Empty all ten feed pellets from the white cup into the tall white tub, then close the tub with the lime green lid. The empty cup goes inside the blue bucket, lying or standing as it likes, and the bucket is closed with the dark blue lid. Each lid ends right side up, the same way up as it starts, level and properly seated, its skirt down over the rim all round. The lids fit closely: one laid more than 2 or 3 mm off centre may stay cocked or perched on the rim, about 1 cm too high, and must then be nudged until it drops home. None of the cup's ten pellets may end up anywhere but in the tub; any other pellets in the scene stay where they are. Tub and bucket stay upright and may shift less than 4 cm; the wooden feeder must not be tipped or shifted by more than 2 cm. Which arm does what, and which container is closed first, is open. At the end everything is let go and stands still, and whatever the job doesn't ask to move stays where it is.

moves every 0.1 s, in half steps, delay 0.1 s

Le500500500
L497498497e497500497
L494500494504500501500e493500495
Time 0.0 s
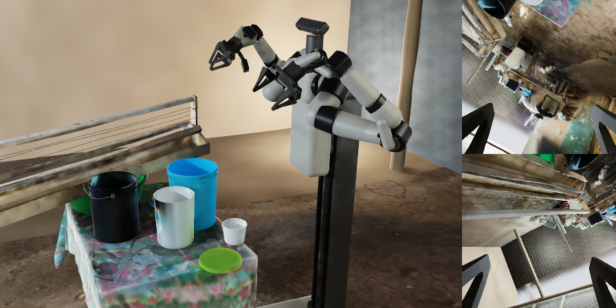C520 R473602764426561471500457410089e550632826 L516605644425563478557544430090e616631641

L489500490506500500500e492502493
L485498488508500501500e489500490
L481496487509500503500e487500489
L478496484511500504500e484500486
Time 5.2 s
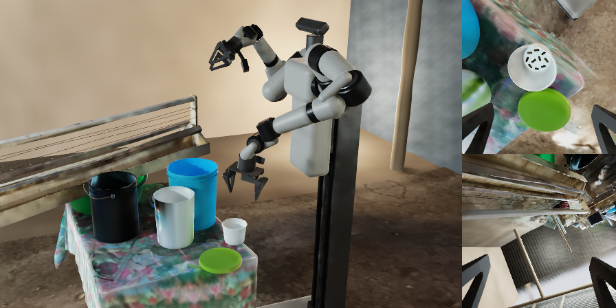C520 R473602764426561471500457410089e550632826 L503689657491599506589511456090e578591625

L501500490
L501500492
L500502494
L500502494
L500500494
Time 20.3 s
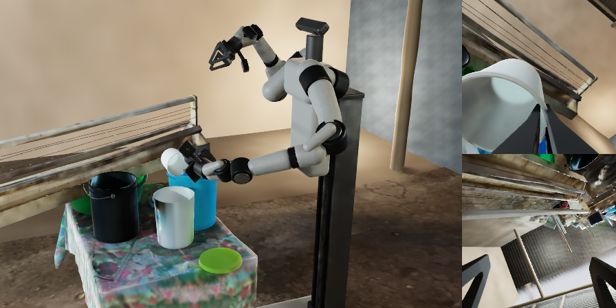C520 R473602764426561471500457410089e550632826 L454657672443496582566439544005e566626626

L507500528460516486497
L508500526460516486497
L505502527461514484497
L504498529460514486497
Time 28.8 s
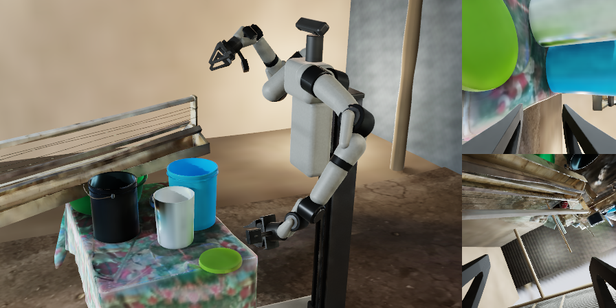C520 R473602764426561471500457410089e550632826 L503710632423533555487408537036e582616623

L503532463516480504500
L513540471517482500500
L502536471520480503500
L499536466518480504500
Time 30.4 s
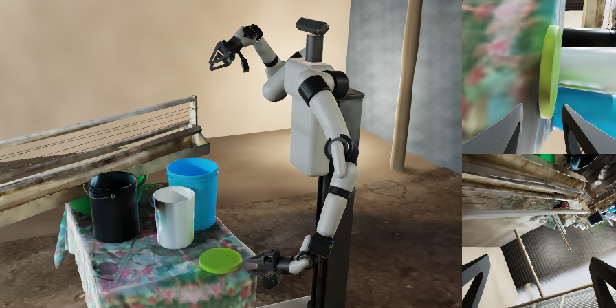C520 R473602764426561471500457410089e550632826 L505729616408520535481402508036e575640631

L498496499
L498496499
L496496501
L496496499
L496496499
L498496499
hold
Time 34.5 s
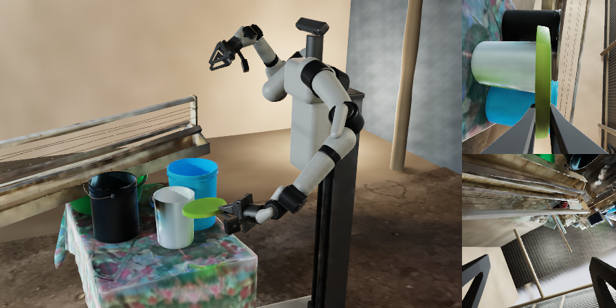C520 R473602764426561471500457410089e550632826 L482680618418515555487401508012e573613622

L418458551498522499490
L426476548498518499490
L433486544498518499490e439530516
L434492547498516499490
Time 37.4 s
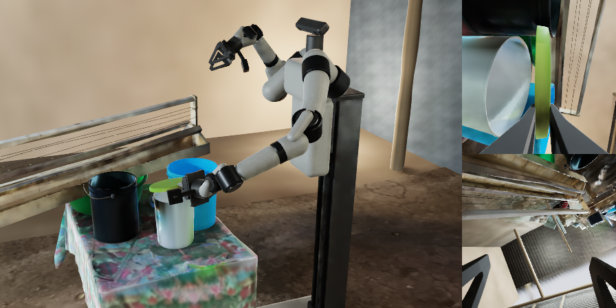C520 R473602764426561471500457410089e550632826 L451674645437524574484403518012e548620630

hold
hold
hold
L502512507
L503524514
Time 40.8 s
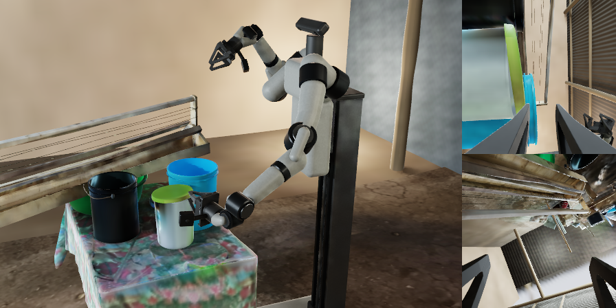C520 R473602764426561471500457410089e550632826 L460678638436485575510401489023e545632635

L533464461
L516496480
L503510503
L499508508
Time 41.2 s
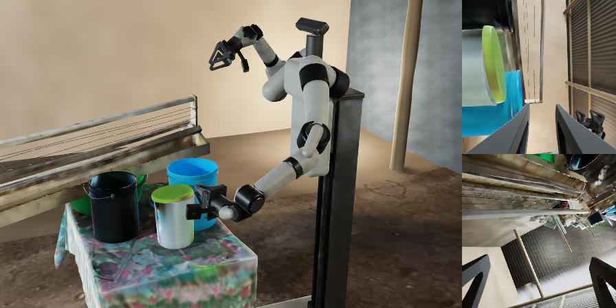C520 R473602764426561471500457410089e550632826 L465670631435486575510401490023e553630630

L500508506
L498506506
L500504506
L501504503
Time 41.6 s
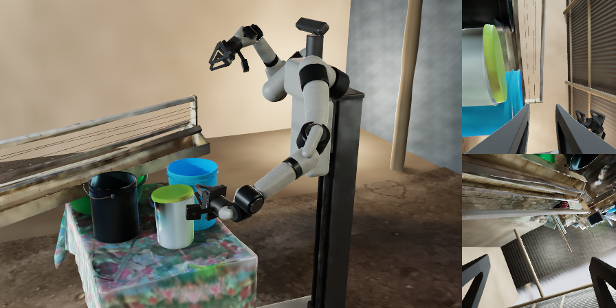C520 R473602764426561471500457410089e550632826 L465671631435486575509401490023e553630630

hold
hold
hold
L494496511489510507477
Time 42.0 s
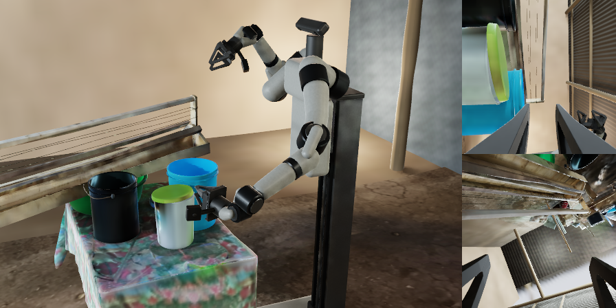C520 R473602764426561471500457410089e550632826 L465671632435487575509401490023e553630630

L488496521476518513477
L477486530472522518490
L472478530472524520500
L474482531472524520500
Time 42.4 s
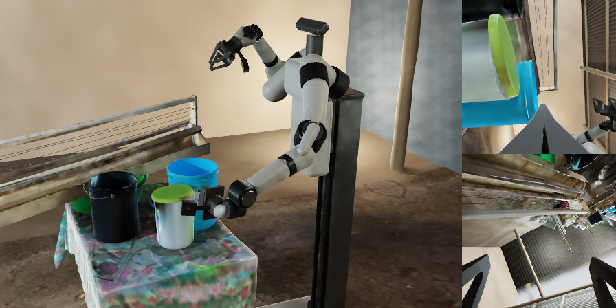C520 R473602764426561471500457410089e550632826 L464673635445496583513401504000e550628631

L476484532472524520500
L478484531472524520500
L477484530472524520500
L477484530472524520500
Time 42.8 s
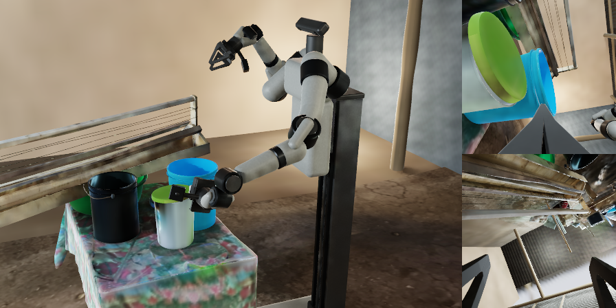C520 R473602764426561471500457410089e550632826 L461672641459509591526406521000e546625632

L476484532472526520500
L477486530472526520500
L477484530472526520500
L477484530472526518500
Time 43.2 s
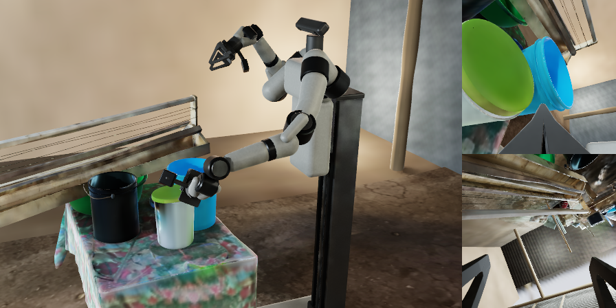C520 R473602764426561471500457410089e550632826 L457671646472524593540415534000e542622633

L477486528471526517500
L477486530472526518500
L475486529472526518500
L475488527472526518500e473464516
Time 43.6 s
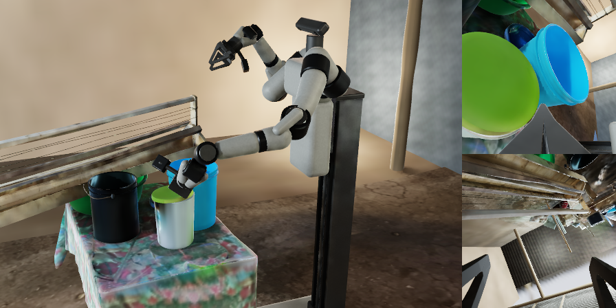C520 R473602764426561471500457410089e550632826 L454670651485541590555427542000e539618635

L473488527472528518500e473462516
L469484521472526520500
L472486520471526517500
L474492520471526515500
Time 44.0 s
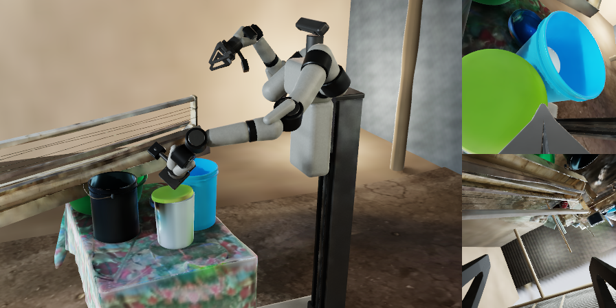C520 R473602764426561471500457410089e550632826 L450670656496557582569442543000e534613638

L470492525472528518500
L470492523472528518500
L472494520473526516500e471468528
L471496517473526516500e470466532
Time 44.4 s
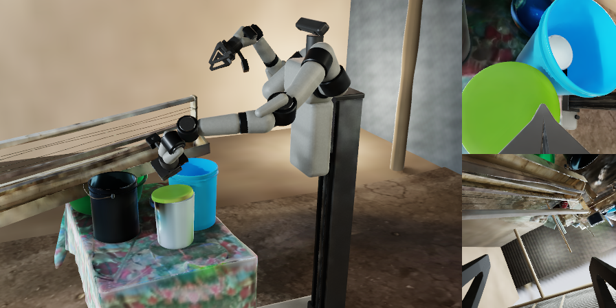C520 R473602764426561471500457410089e550632826 L445670660504572569582458538000e529610642

L468492518473528516500
L465492519473528516500
L469500521474528514500
L472504520474528514500
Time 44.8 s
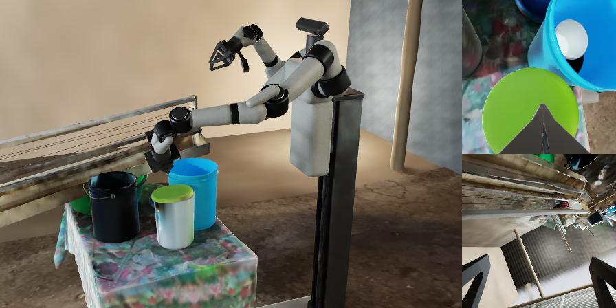C520 R473602764426561471500457410089e550632826 L440670663508584553592472529000e524605648

L470506519474528514500
L468506518473530516500e474482542
L468510518473530516500e474482544
L469514516474528514500
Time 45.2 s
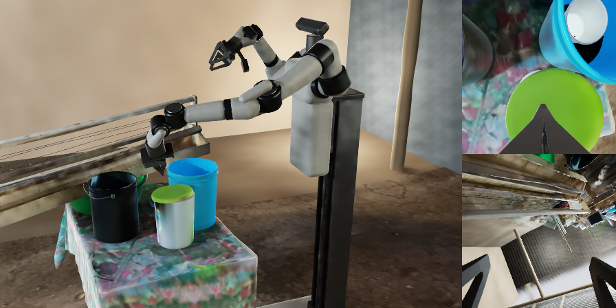C520 R473602764426561471500457410089e550632826 L435673666509593535598485514000e520603655

L468518518474528514500
L470534519474530514500
L472542520474530514500
L478560520477528511500
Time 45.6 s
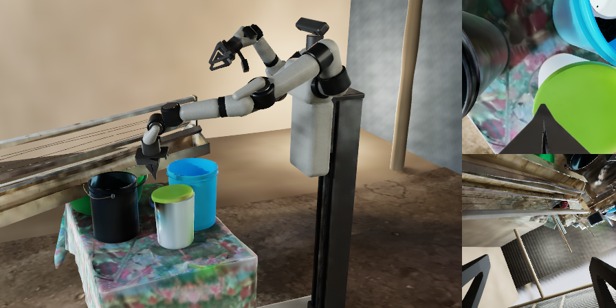C520 R473602764426561471500457410089e550632826 L429678667505599512600496497000e516604662

L479568518479528512500
L488546517489516507500
L504518512499506502500
L513498498
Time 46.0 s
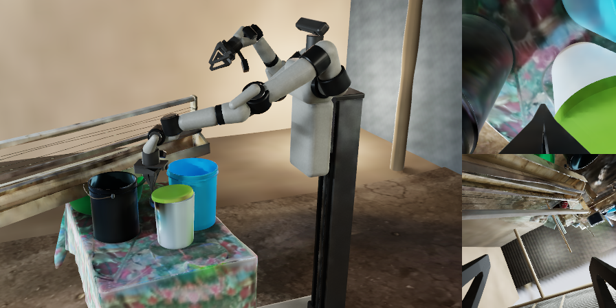C520 R473602764426561471500457410089e550632826 L427689670501600500598499482000e513608667

L511492487
L508490477
L505492485
L502494494
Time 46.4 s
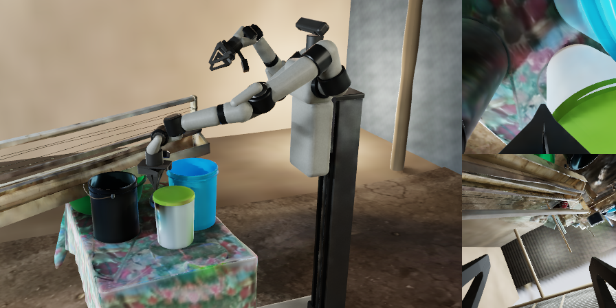C520 R473602764426561471500457410089e550632826 L430690669501600500598499482000e515607664

L499494496
L497494497
L492470499
L485446501
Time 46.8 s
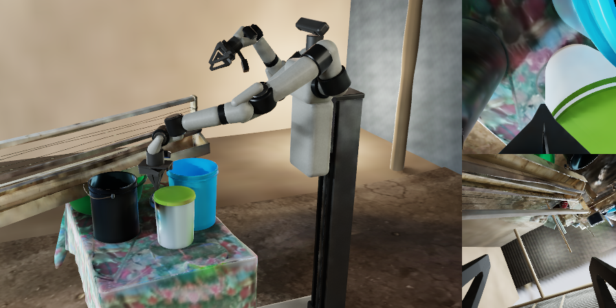C520 R473602764426561471500457410089e550632826 L430689669500600500598500482000e516607663

L482414504
L483398507
L481388506
L480386501
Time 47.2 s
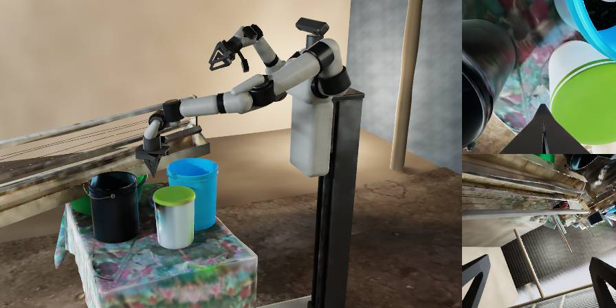C520 R473602764426561471500457410089e550632826 L428674670500600500598500481000e516600663

L487430500
L496472501
hold
L504502501
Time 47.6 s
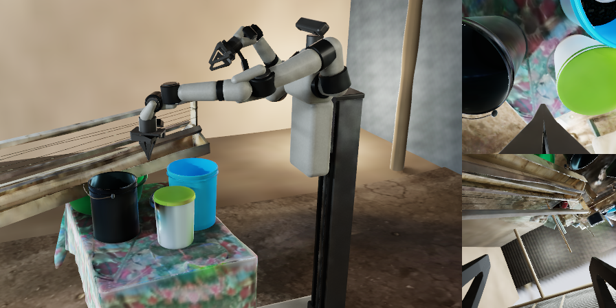C520 R473602764426561471500457410089e550632826 L425662670498600499598502482000e516595663

L504502501
L504502501
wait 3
L518496474
L535492451
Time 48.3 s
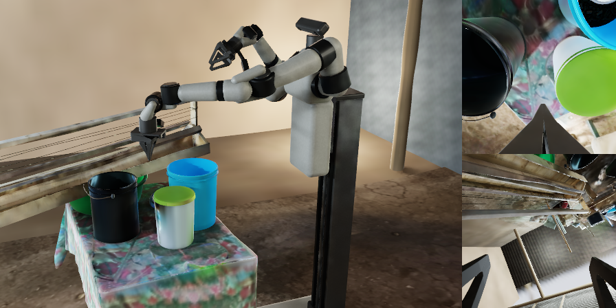C520 R473602764426561471500457410089e550632826 L426662671499600500598501481000e517594662

L534486436
L529478430498496506500
L531478437
L534480436
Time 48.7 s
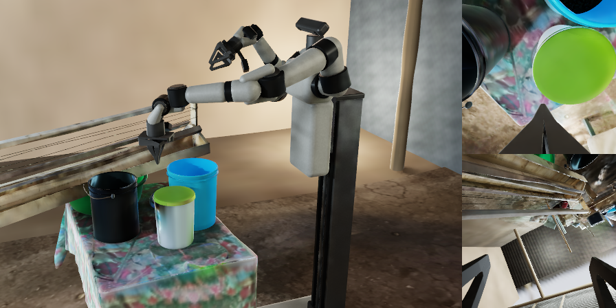C520 R473602764426561471500457410089e550632826 L434662660501600501598499481000e523592652

L534480427e538472465
L535480432e539472469
L531478443
L517482464
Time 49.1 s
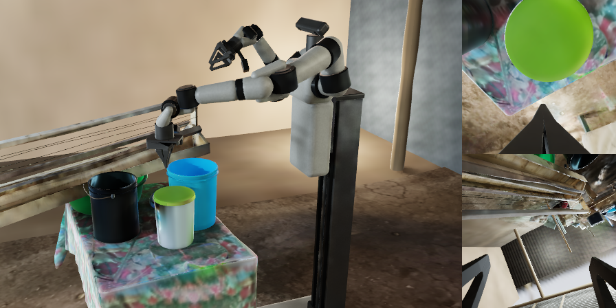C520 R473602764426561471500457410089e550632826 L443660647501600500598499483000e531588645

L515488469
L513490475
L514488473
L509486474
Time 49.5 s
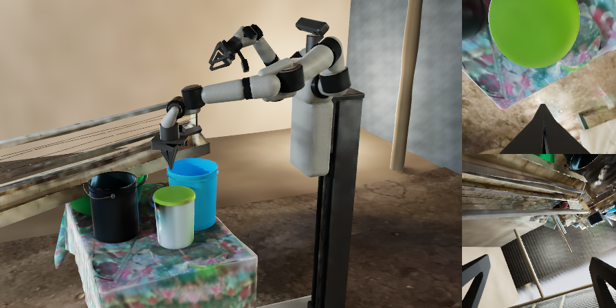C520 R473602764426561471500457410089e550632826 L447658641501600500598499483000e535587642

L507488481
L504490489
L503490491
L503492491
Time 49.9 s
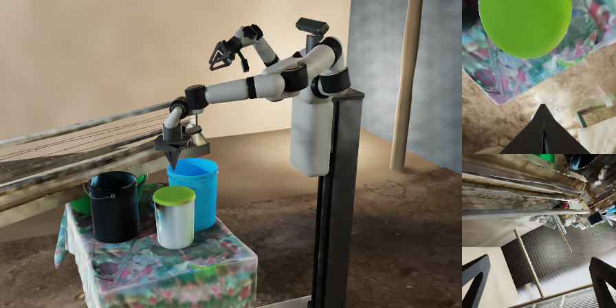C520 R473602764426561471500457410089e550632826 L449658637501600500599499483000e537586640

L502490488
L502490488
L500492494
L496492499e500490506
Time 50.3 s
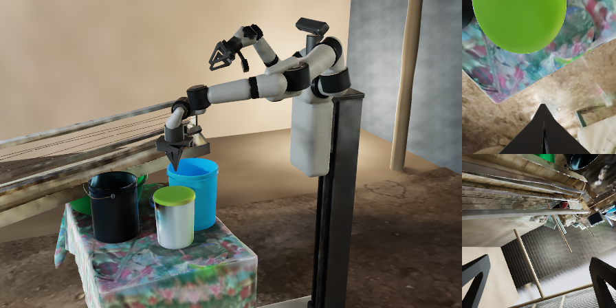C520 R473602764426561471500457410089e550632826 L451657635501600500599499483000e539585639

L494492504e497490508
L491490501
L490490503
L490494503
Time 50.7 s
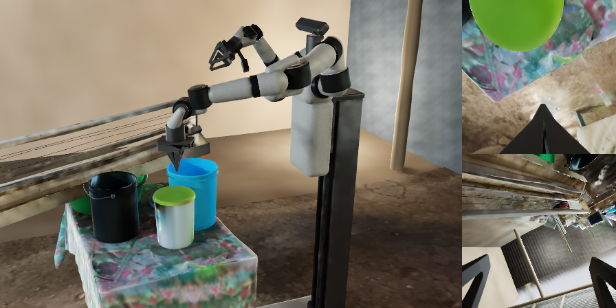C520 R473602764426561471500457410089e550632826 L451657634500600500599499483000e539584639

L492494504
L495496502
L498496499
hold
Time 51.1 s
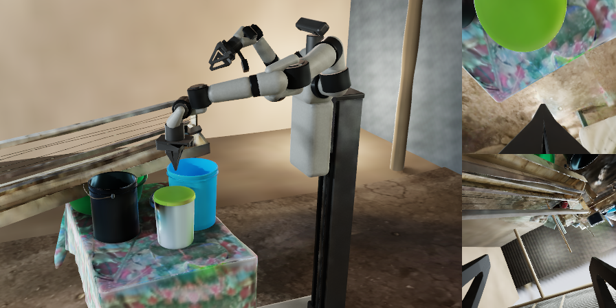C520 R473602764426561471500457410089e550632826 L451656635499600500598501482000e539584640

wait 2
R498500499e500500500
R494504500499500497500e496500501
R487506502495502496500e491500501
R477510500494502494500e487500502
R470512500493504491500e484498503
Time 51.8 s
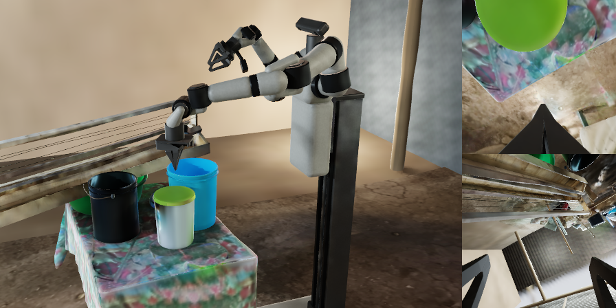C520 R471603764427562470499455411089e549632826 L450656635499600500598501482000e539584640

R465516498491504490500e480498501
R460520499490504488500e478498503
R456526497488504485500e474498501
R453528494488504485500e471498503
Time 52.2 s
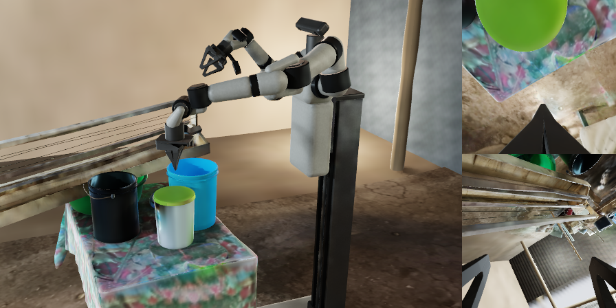C520 R464608764432566468492450414089e546632826 L450656635499600500598501482000e539584640

R450534493488506485500e470498502
R448538492489508483500e468496501
R448546490490508480500e466494501
R450550486492506480500e464494500
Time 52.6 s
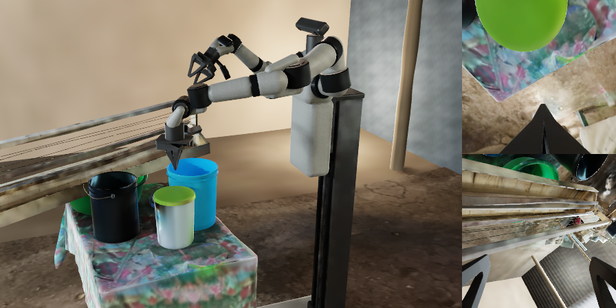C520 R454617763440572465481445419089e540632826 L450656635499600500598501482000e539584640

R450556484492508480500e464494500
R454560481493508478500e465492498
R458566481495508479500e465492498
R461570480497510480500e465490496
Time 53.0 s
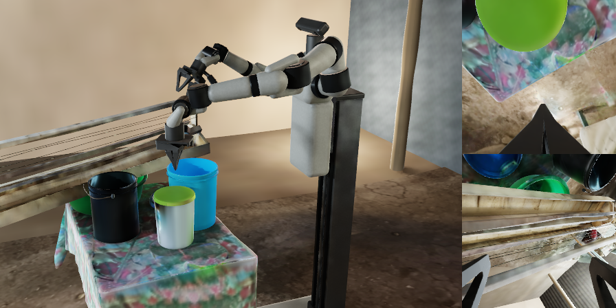C520 R445631759452580464467445423089e533631826 L450656635499600500598501482000e539584640

R467574480499510478500e465490496
R475578480502510477500e465488496
R479578482503510480500e470488496
R487580483505508480500e470488496
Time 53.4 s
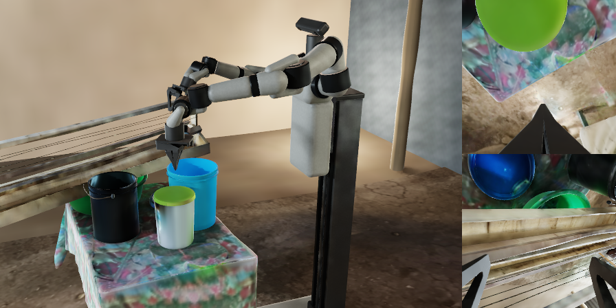C520 R439649755464587466452452426089e526629825 L450656635499600500598501482000e539584640

R495582485507508481500e474486495
R500580487508510484500e474484495
R507580492510508484500e476484496
R515578495512506485500e479486494
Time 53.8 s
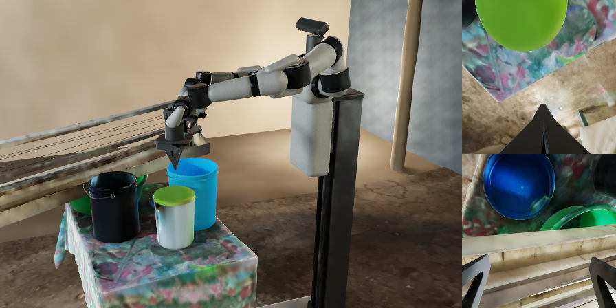C520 R440668751476593472441464427089e521627824 L450656635499600500598501482000e539584640

R520574499512508485500e480486495
R523570502513508488500e482484496
R526566505513506488500e484484496
R529560508512504490500e487484495
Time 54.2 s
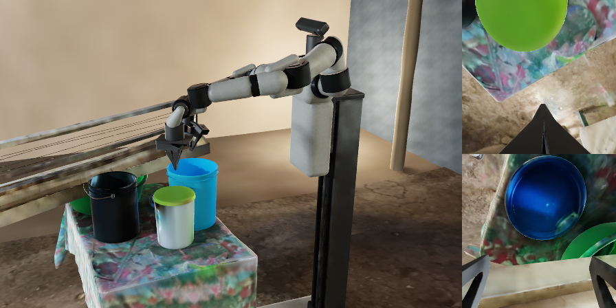C520 R446685750488597481435478428089e518625823 L450656635499600500598501482000e539584640

R528554512513504492500e489484496
R531550515513504492500e491484497
R531544515513504494500e492486497
R526536518512504496500e494486498
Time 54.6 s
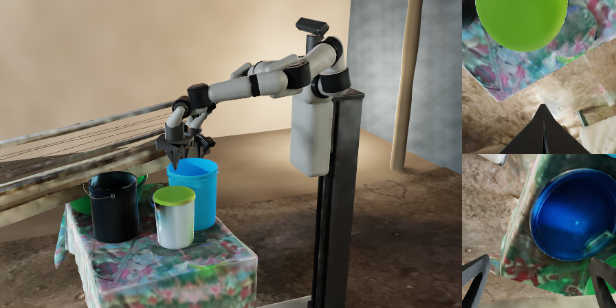C520 R454697752496599490431490428089e516623823 L450656635499600500598501482000e539584640

R526532516510504495500e494486498
R522528514510502497500e496488499
R518522515507502498500e498490499
R512516513506502500500e498490499
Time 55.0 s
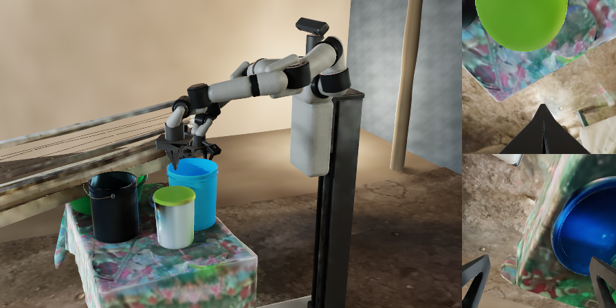C520 R461704754500600497430498429089e515621822 L450656635499600500598501482000e539584640

R509510512e498492499
R504506508e500496500
R500502506e500498500
hold
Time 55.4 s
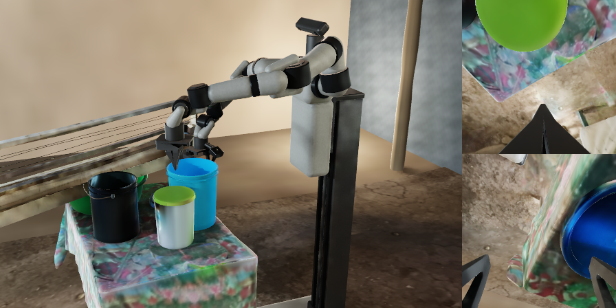C520 R463706756500600499430500429089e515619822 L450656635499600500598501482000e539584640

hold
R496498501
R496498501
hold
hold
